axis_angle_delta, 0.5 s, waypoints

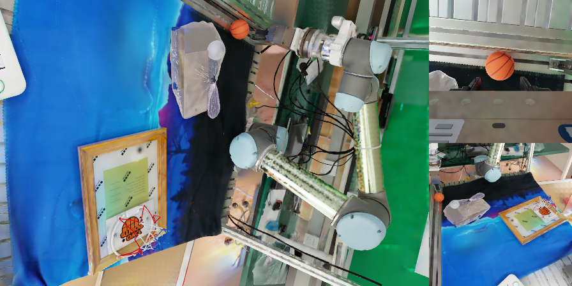R 198 -339 122, 1 -17 -99, -100 -8 1, 56. Camera 1091 -68 661, -80 10 -59, -59 -18 78

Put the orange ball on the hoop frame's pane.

position: 0.3 -0.5 -2.9; rotation: -0.99 0.14 -0.05 0.7; gripper: 8.3
